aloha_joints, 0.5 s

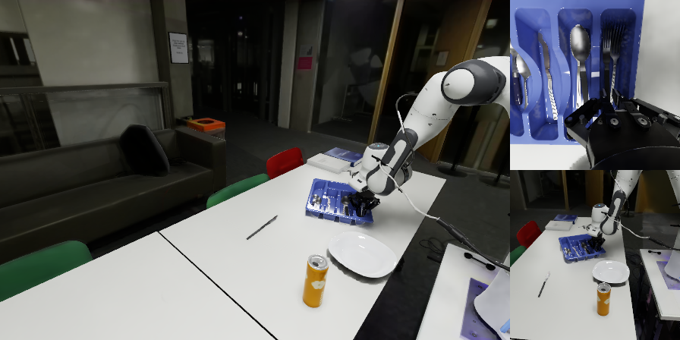R joints -20 31 -8 -131 -15 170 -128, 485 -272 22, 7 -18 -98, -90 -43 1, 18. Camera 190 782 638, 61 -68 -40, -74 -68 3
[-0.357, 0.538, -0.140, -2.283, -0.264, 2.968, -2.227, 0.21]

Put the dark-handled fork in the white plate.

[-0.373, 0.490, -0.121, -2.291, -0.255, 2.921, -2.245, 0.00]
